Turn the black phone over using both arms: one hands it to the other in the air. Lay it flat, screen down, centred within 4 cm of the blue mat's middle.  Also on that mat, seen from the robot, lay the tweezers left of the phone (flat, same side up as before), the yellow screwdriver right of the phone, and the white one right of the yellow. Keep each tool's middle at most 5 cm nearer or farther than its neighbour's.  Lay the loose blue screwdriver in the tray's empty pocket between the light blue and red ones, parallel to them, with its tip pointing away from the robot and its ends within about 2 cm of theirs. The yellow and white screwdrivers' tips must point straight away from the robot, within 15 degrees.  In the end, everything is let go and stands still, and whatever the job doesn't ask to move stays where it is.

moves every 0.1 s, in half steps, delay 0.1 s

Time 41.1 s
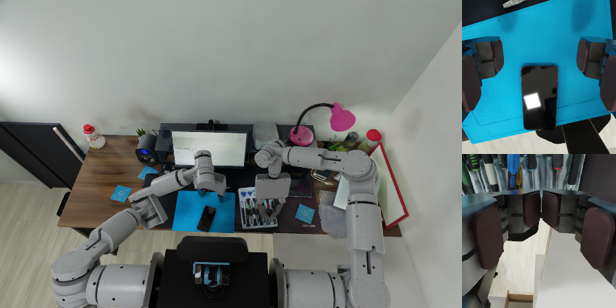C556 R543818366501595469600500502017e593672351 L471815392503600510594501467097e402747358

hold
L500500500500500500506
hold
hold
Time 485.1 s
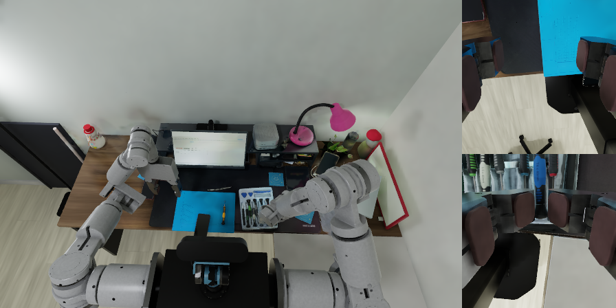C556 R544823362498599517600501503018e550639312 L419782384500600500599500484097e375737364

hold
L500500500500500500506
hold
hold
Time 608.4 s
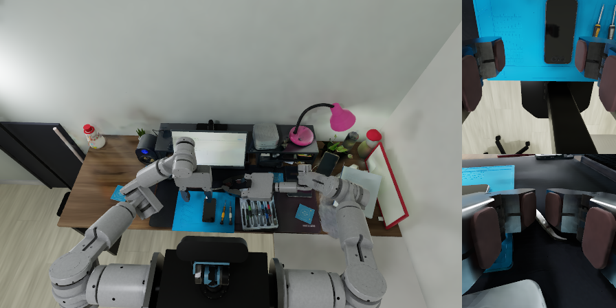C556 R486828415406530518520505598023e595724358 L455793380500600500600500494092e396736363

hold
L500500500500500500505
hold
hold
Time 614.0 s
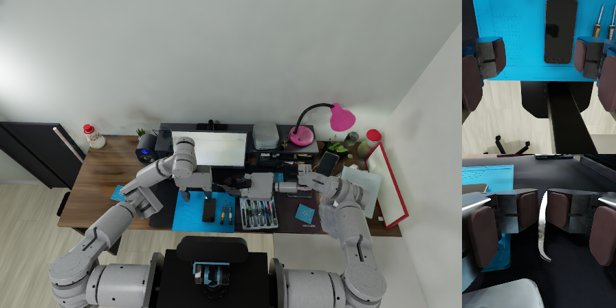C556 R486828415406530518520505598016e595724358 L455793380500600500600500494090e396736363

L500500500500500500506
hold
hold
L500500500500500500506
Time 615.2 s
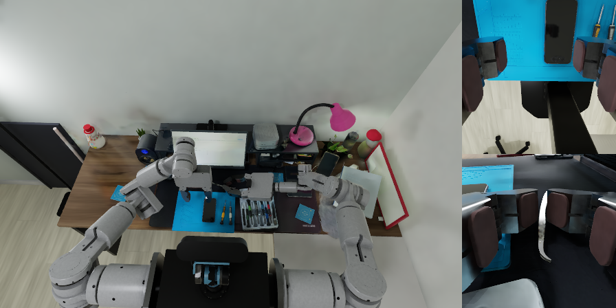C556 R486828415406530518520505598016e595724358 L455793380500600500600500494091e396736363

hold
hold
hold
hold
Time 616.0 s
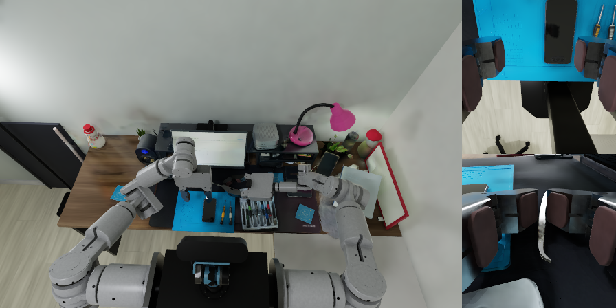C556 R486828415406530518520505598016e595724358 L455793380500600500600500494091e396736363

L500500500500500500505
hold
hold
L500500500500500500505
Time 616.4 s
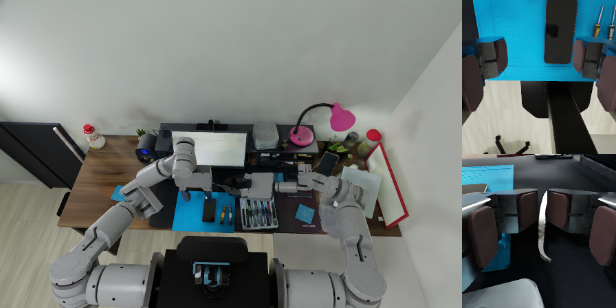C556 R486828415406530518520505598016e595724358 L455793380500600500600500494092e396736363

hold
hold
L500500500500500500506
hold
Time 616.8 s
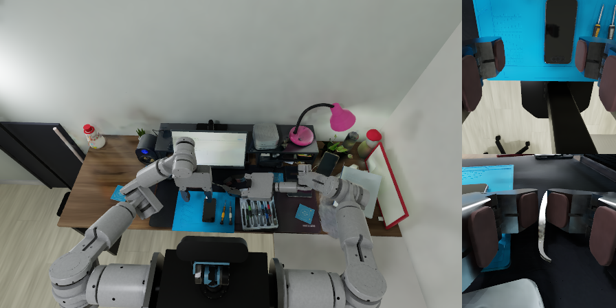C556 R486828415406530518520505598016e595724358 L455793380500600500600500494094e396736363

hold
L500500500500500500506
hold
hold
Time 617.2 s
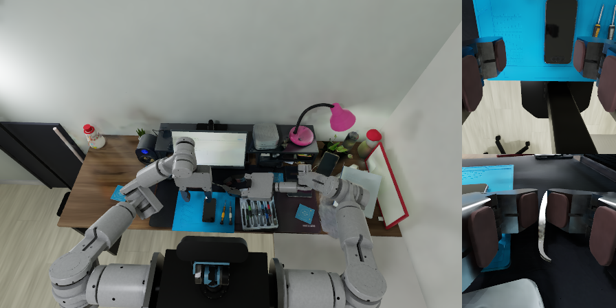C556 R486828415406530518520505598016e595724358 L455793380500600500600500494090e396736363

L500500500500500500507
hold
hold
L500500500500500500506
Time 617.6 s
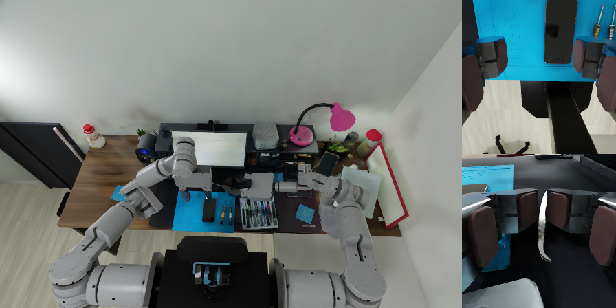C556 R486828415406530518520505598016e595724358 L455793380500600500600500494092e396736363

hold
hold
L500500500500500500506
hold
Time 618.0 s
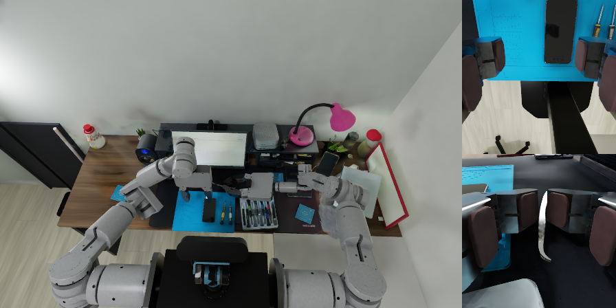C556 R486828415406530518520505598016e595724358 L455793380500600500600500494092e396736363

hold
L500500500500500500505
hold
hold
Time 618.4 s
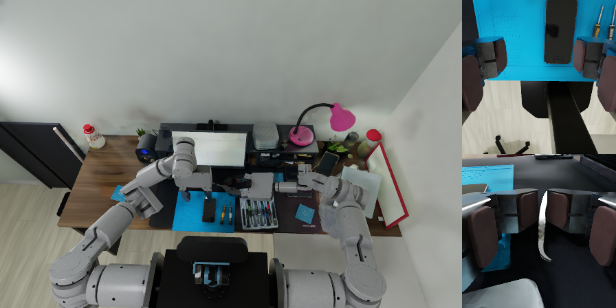C556 R486828415406530518520505598016e595724358 L455793380500600500600500494091e396736363

hold
hold
R501498499
R501496499
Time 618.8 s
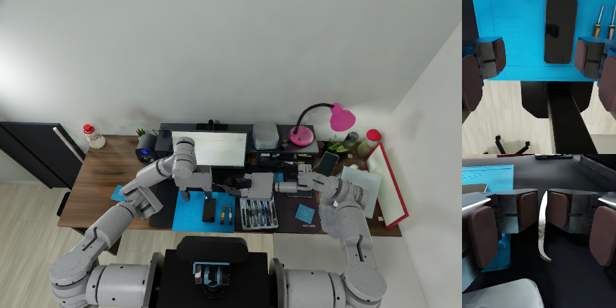C556 R486828415406530518520505598016e595724358 L455793380500600500600500494094e396736363

R500494500
R500492500
R500486500
R500482500
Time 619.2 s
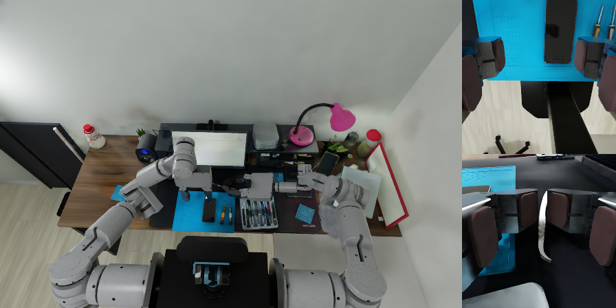C556 R485827414406530517520505598016e595723358 L455793380500600500600500494091e396736363

R500488500
R500496500
R500500500
L500500500500500500505
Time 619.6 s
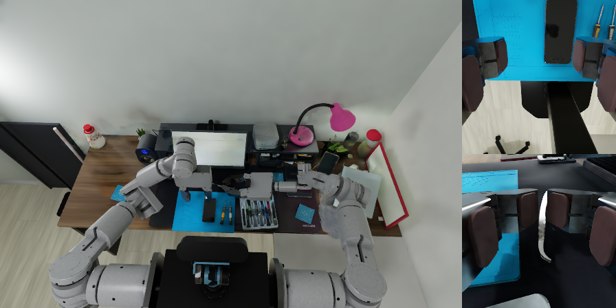C556 R484825414406530517519506598016e595721358 L455793380500600500600500494092e396736363

hold
hold
L500500500500500500506
hold
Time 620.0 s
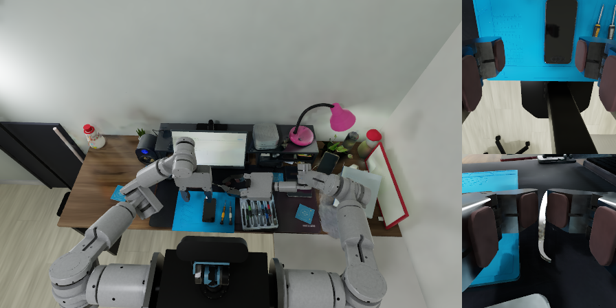C556 R484825414406530517519505598016e595721358 L455793380500600500600500494093e396736363

hold
L500500500500500500507
hold
hold
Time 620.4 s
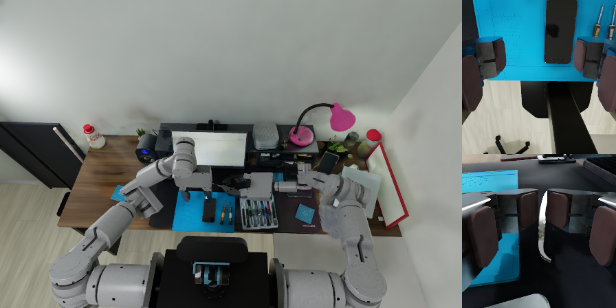C556 R484825414406530517519505598016e595721358 L455793380500600500600500494090e396736363

L500500500500500500506
hold
hold
L500500500500500500506
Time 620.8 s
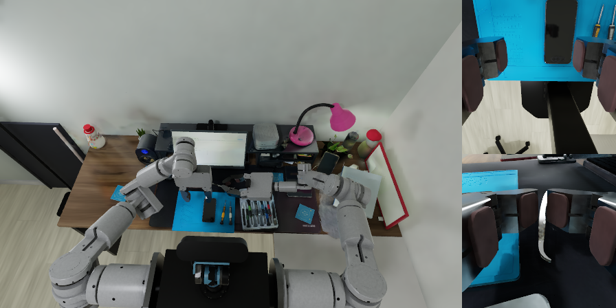C556 R484825414406530517519505598016e595721358 L455793380500600500600500494092e396736363

hold
hold
L500500500500500500505
hold
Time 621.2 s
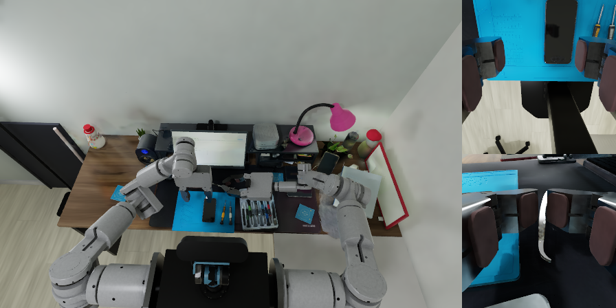C556 R484825414406530517519505598016e595721358 L455793380500600500600500494092e396736363

hold
L500500500500500500505
hold
hold
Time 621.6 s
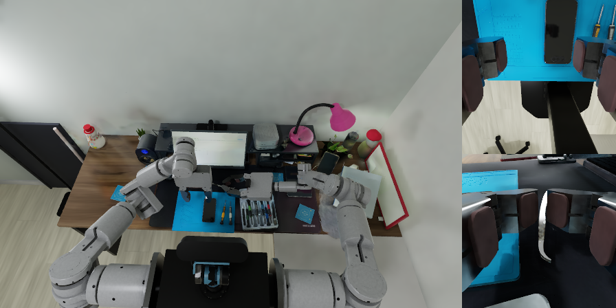C556 R484825414406530517519505598016e595721358 L455793380500600500600500494091e396736363

hold
hold
hold
hold
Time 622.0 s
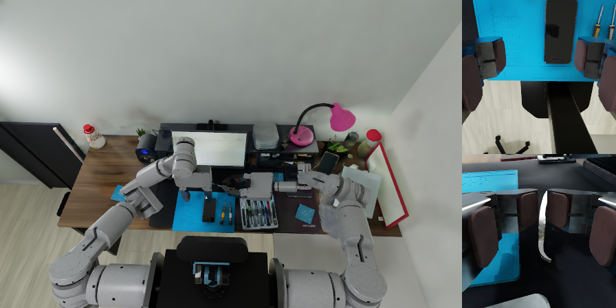C556 R484825414406530517519505598016e595721358 L455793380500600500600500494094e396736363

hold
hold
hold
hold
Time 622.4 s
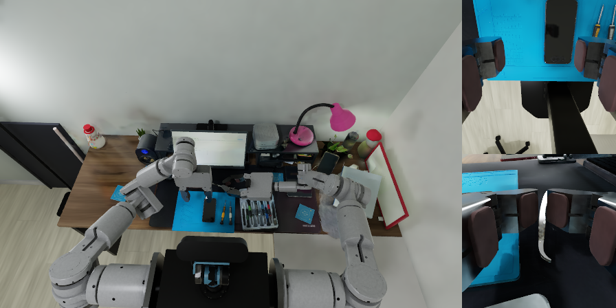C556 R484825414406530517519505598016e595721358 L455793380500600500600500494091e396736363

L500500500500500500505
hold
hold
L500500500500500500505
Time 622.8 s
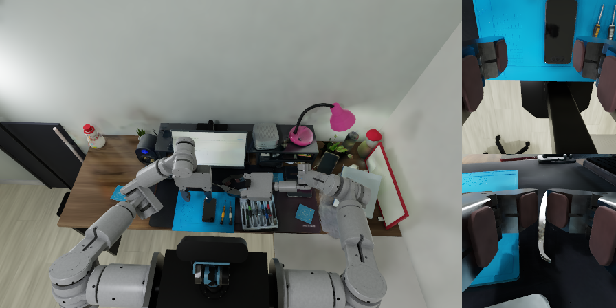C556 R484825414406530517519505598016e595721358 L455793380500600500600500494092e396736363

hold
hold
L500500500500500500506
hold
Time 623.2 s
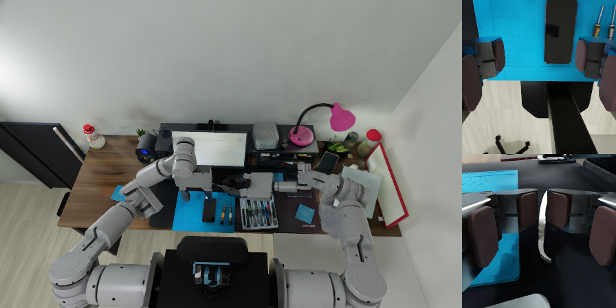C556 R484825414406530517519505598016e595721358 L455793380500600500600500494094e396736363

hold
L500500500500500500506
hold
hold
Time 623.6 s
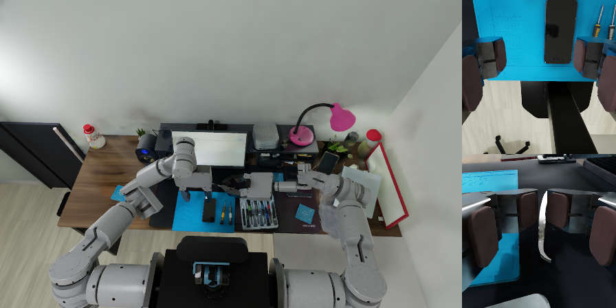C556 R484825414406530517519505598016e595721358 L455793380500600500600500494090e396736363

L500502500500500500507
hold
hold
L500500500500500500506
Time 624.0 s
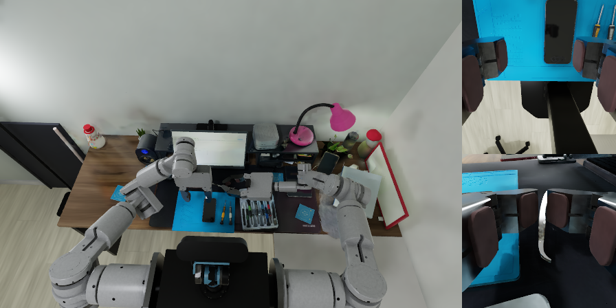C556 R484825414406530517519505598016e595721358 L455793380500600500600500494092e396736363

hold
hold
L500500500500500500505
hold
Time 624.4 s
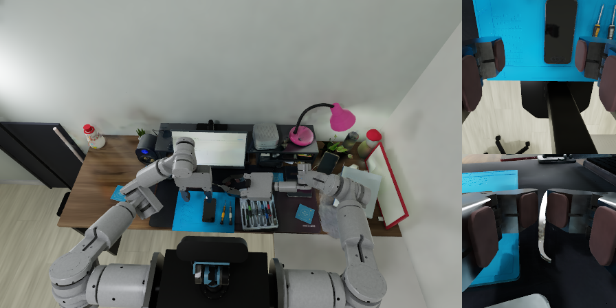C556 R484825414406530517519505598016e595721358 L455793380500600500600500494092e396736363

hold
L500500500500500500505
hold
hold
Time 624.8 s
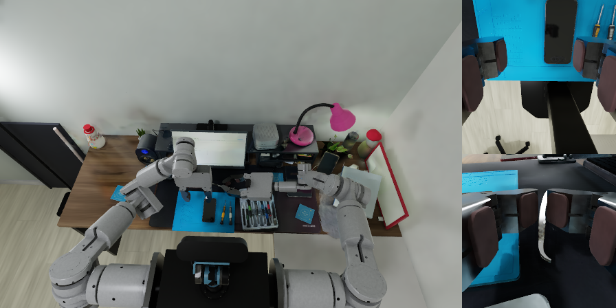C556 R484825414406530517519505598016e595721358 L455793380500600500600500494090e396736363

hold
hold
hold
hold
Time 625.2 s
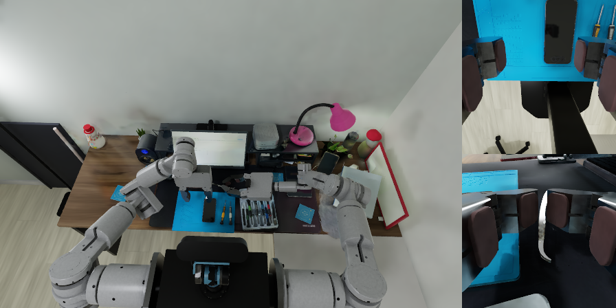C556 R484825414406530517519505598016e595721358 L455793380500600500600500494093e396736363

hold
hold
hold
hold
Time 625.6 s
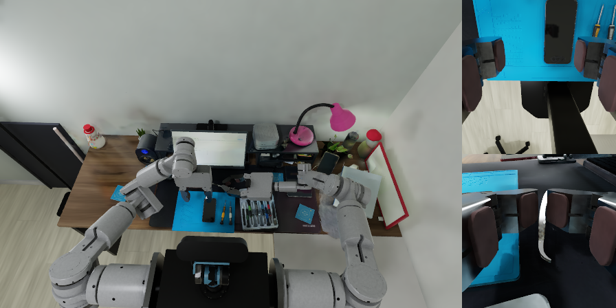C556 R484825414406530517519505598016e595721358 L455793380500600500600500494091e396736363

L500500500500500500505
hold
hold
L500500500500500500505
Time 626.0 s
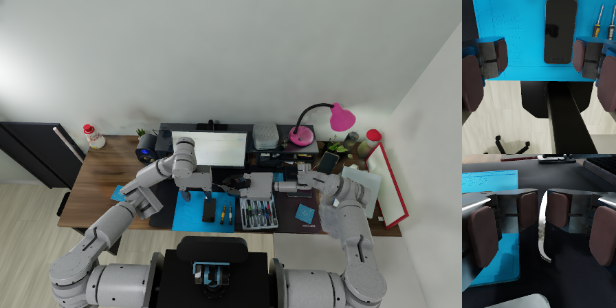C556 R484825414406530517519505598016e595721358 L455793380500600500600500494092e396736363

hold
hold
L500500500500500500506
hold
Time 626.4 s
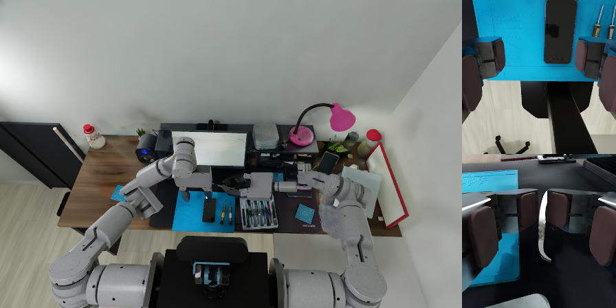C556 R484825414406530517519505598016e595721358 L455793380500600500600500494093e396736363

hold
L500500500500500500507
hold
hold
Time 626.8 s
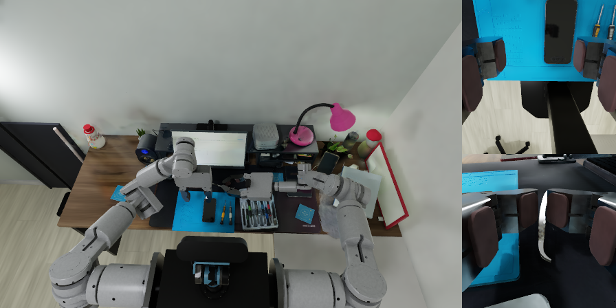C556 R484825414406530517519505598016e595721358 L455793380500600500600500494090e396736363

L500500500500500500507
hold
hold
L500500500500500500506
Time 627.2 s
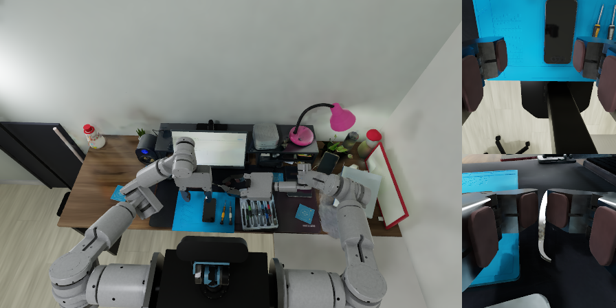C556 R484825414406530517519505598016e595721358 L455793380500600500600500494092e396736363

hold
hold
L500500500500500500505
hold
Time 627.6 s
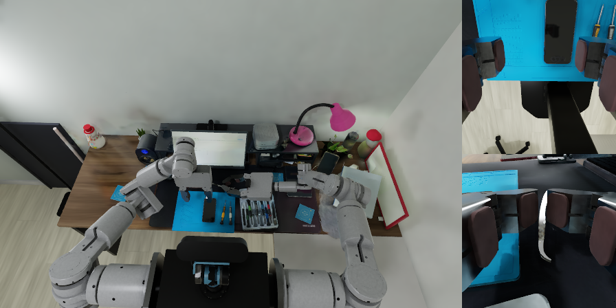C556 R484825414406530517519505598016e595721358 L455793380500600500600500494092e396736363

hold
hold
hold
hold
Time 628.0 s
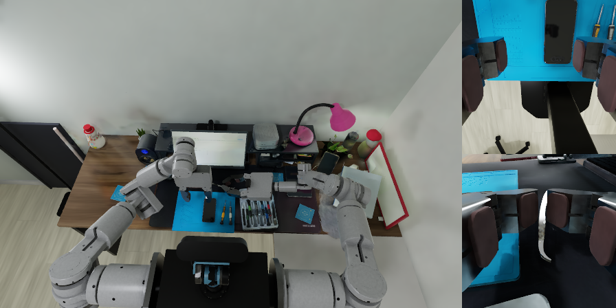C556 R484825414406530517519505598016e595721358 L455793380500600500600500494091e396736363

hold
hold
hold
hold
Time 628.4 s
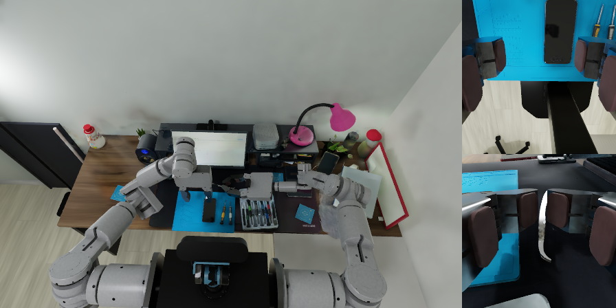C556 R484825414406530517519505598016e595721358 L455793380500600500600500494093e396736363

hold
L500500500500500500505
hold
hold
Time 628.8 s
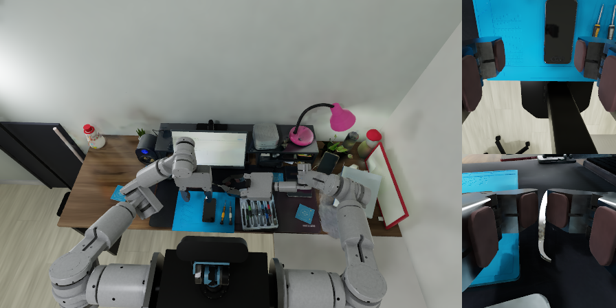C556 R484825414406530517519505598016e595721358 L455793380500600500600500494091e396736363

L500500500500500500505
hold
R489500500 L489496503
R476500498 L479490504500504500506
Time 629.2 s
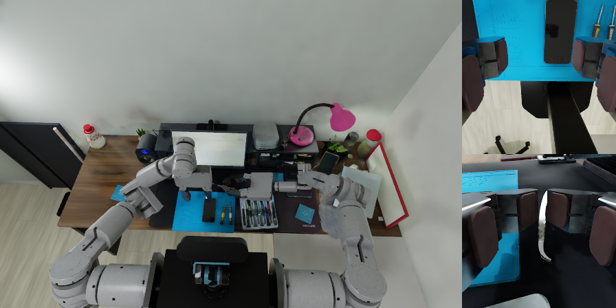C556 R485825414406530517520505598016e595721358 L455793380500600500600500494092e396736363

R470500495 L476490507
R479500496 L483494505
R483498497 L482492504500504500506
R483498497 L477490505
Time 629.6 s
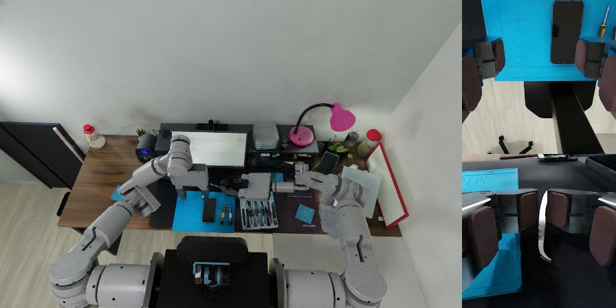C556 R481826413406531517520505598016e593721358 L450791381500600500600500491093e393736364

R482498498 L474490508500504500500
R480500497 L474490508500504500507
R480500497 L474488505500504500500
R482500498 L476490504
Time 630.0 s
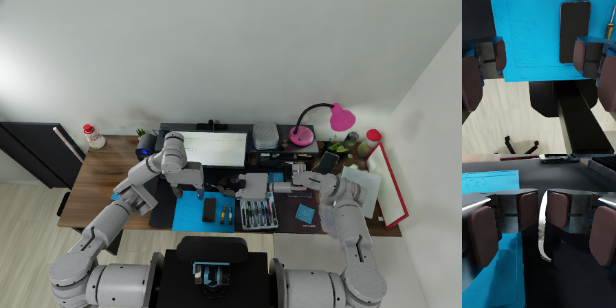C556 R478826413406531517520505598016e591721358 L445789382500600500599500488090e389735364

R483500497 L476490507500504500506
R484500498 L474490508
R483498497500502500500 L474488508500504500500
R483498497 L474488505500506500506
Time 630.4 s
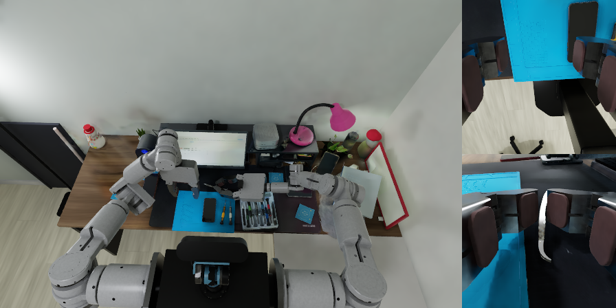C556 R474826413407531518520505598016e589721358 L440787383500600500599500485092e386734365

R486498497 L474490505
R484500498 L473490507500504500500
R483500497 L474490508500504500505
R489500497 L483492505e499506499
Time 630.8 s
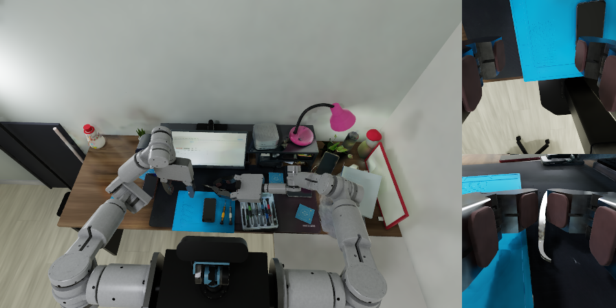C556 R471826412407531518521505598016e588720359 L435785385500600500598500482092e382733365

R490500498 L484492504501504499500e499508499
R486500500 L480490505
R484498498 L473490507500504500500
R483498497 L474490505
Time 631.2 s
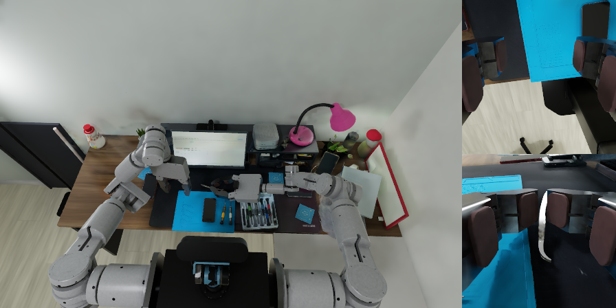C556 R468826412407531518521505598016e587720359 L430783386500600500598500479091e380733365

R484500498 L474490505500504500500
R483500497 L474490505
R484500498 L473488507500504500500
R490500498 L483492505
